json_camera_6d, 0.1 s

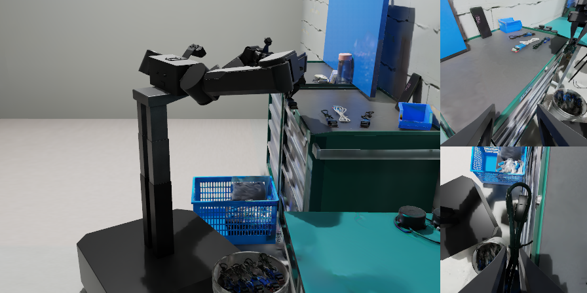R 267 -200 1815, -5 70 72, 99 -4 10, 14. L 259 -369 2134, 59 55 -59, -78 21 -59, 48. Base. Camera 509, 0 -94 -34
{"right": {"position": [0.267, -0.200, 1.815], "rotation": [-0.103, -0.716, 0.691, 0.994, -0.042, 0.104], "gripper": 0.014}, "left": {"position": [0.259, -0.369, 2.134], "rotation": [0.193, -0.810, -0.554, -0.781, 0.215, -0.586], "gripper": 0.048}, "base": [0.000, 0.000, 0.000]}

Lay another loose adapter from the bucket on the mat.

{"right": {"position": [0.306, -0.215, 1.847], "rotation": [-0.039, -0.700, 0.713, 0.999, -0.018, 0.037], "gripper": 0.000}, "left": {"position": [0.259, -0.369, 2.134], "rotation": [0.192, -0.810, -0.554, -0.781, 0.216, -0.586], "gripper": 0.048}, "base": [0.000, 0.000, 0.000]}
